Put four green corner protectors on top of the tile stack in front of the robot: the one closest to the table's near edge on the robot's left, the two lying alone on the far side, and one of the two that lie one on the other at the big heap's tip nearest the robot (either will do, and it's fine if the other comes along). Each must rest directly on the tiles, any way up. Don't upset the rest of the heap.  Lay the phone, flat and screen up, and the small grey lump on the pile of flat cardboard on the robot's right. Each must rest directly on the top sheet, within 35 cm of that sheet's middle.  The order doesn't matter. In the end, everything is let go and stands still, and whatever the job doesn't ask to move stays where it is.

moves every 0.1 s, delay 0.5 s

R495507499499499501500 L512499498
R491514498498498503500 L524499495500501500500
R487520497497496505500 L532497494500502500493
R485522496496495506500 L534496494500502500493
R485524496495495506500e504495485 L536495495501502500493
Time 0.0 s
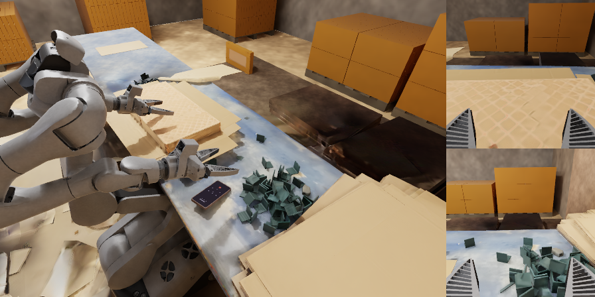C540 R503659423580532551553501415119e354622352 L429668533575539553557501418119e295623442

R485523497495494506500e505497484 L537496496501503500500
R485523497495494506500 L536497495501503499494
R485523497495494507500 L536497495501502500500
R485523496494494507500 L535499494500502500494
R486521498494494506500 L535497494500502500500
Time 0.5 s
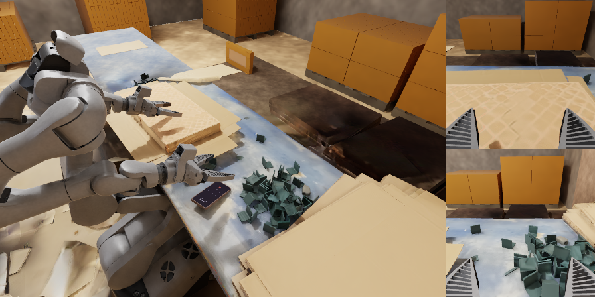C540 R498667422574541554558501419119e354621349 L443668529576540551555500417110e302636449

R487520498494494506500 L535498493501503500494
R487520498494493506500 L535497492
R487520499495493505500e516508483 L534499491500502500494
R488520499495494505500 L533499490500503501500
R488522497494495505500 L533498490500503501494
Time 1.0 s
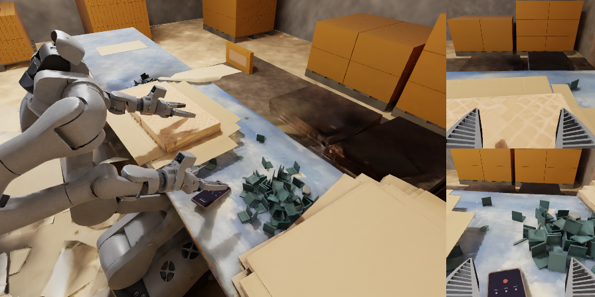C540 R490679419563554556566500425119e358622343 L461668525578541547551500414100e318652459

R488521498495495505500 L533497489500503500500
R491522500495495504500 L533497488500502500494
R495523501495496503500 L533499487500502500500
R498514503498498502500 L533499486500503500494
R501505501 L531498486
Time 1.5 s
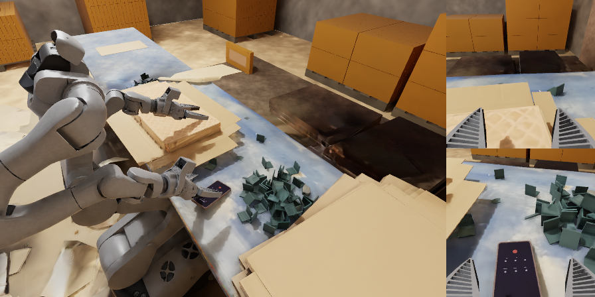C540 R483690418551565556574500433119e365625336 L478668519580542542546500411089e335661465

Re503498495 L531498485500502500494
Re503497494 L532499484500503500500
L531499484500503501494
L530499483500503501500
L530500482500503500500
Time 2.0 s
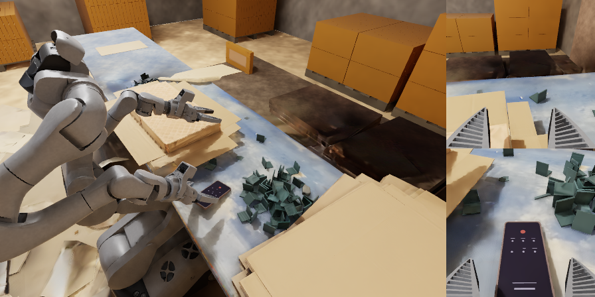C540 R481698418545571555577500436119e370629333 L494668511582542538542500409079e351664468

L530501482500503500500
L530501481
L529502480500502500500
L528505478500503500500
L527506478500503500500e517497505
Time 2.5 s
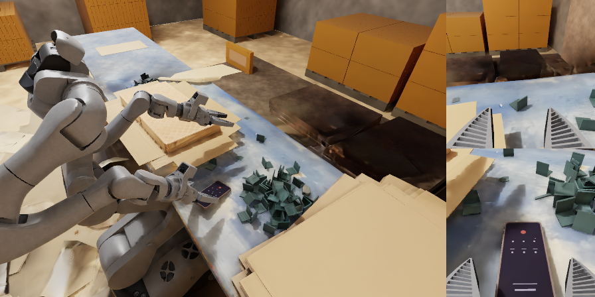C540 R481698419545571555577501436119e371629332 L509669501584543533537500407071e365664469

L524510476500503500500e514497506
Re502497495 L522512477
Re502496494 L517518476500503500500
L513520474500503500500
L510523476500503500500
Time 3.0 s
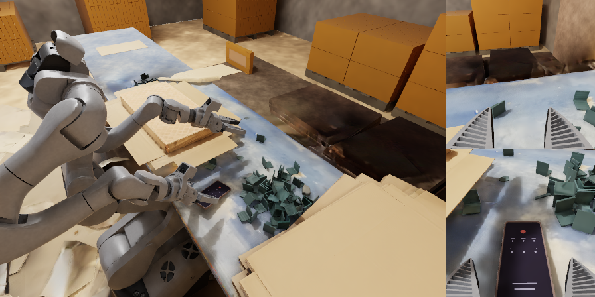C540 R481698419545571555577501436119e371628332 L523672490585544529533500405071e374663467

L508526476e501501508
L504517485e501501511
L504514493501501500500
L506515491
L506517487500502501500
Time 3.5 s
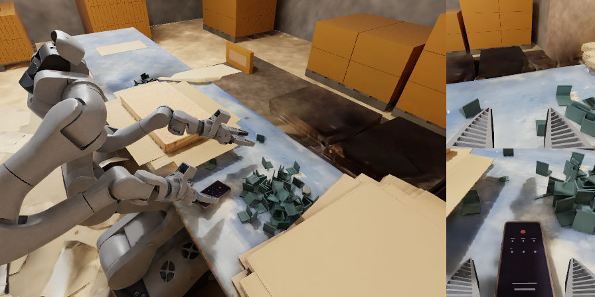C540 R481698419545571555577501436119e372628331 L531681479586544526528500404071e378662468

L504509492e504499508
L505506495e505499511
Re502496495 L506508499
Re503496494 L505508498
L504506497
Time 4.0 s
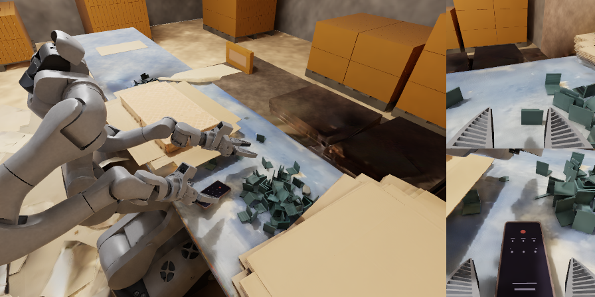C540 R481698419545571555577501436119e372628330 L533691472586545524527500404071e378662471

L504505497
L504504498e504499511
L504503498500501499500e504499512
L503503502
L503504499
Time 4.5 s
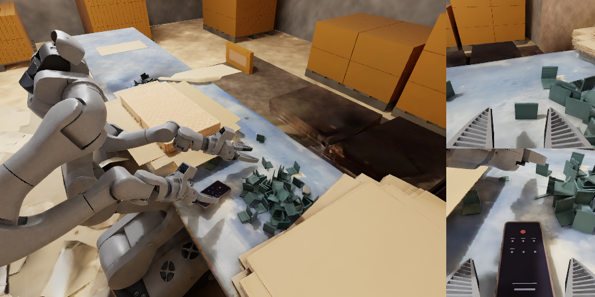C540 R481698419545571555577501436119e373627329 L534695471586545523526500403071e380662473

L502502498
L502500498
L502499499e502499505
L501498499e502499505
L501499501
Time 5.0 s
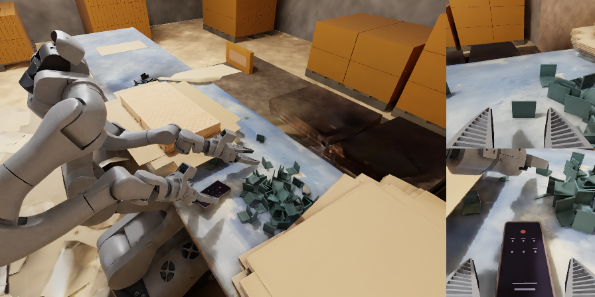C540 R481698419545571555577501436119e373627329 L536697470586545523525500403071e381662476

L501498500
hold
hold
hold
hold
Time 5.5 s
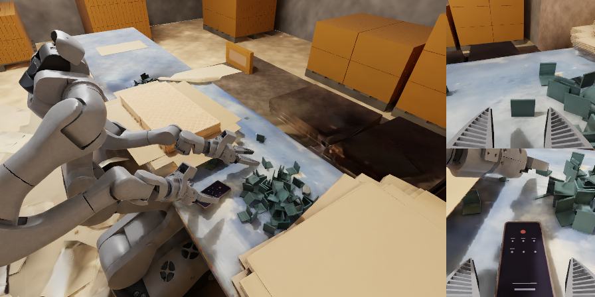C540 R481698419545571555577501436119e373627329 L536698470586545523525500403071e382661477

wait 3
R503507501501499498500 L511497499499497502500
R507515501503498497500 L523495499498494504500
R506519507503498498500 L527503501498492505500
R507518512 L525513503498492504500
R510512514 L520516503499496502500e529485508
R510510512 L516515503e522488517
R507508510 L511511510
